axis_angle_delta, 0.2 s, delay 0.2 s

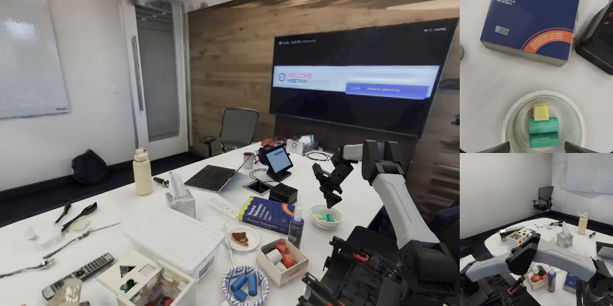R 327 -424 133, 40 15 -91, 51 -86 8, 69. Camera 92 542 669, 62 -71 -34, -75 -66 3

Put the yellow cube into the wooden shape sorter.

position: 1.1 -0.2 -2.6; rotation: -0.14 -0.04 -0.99 1.0; gripper: 4.9
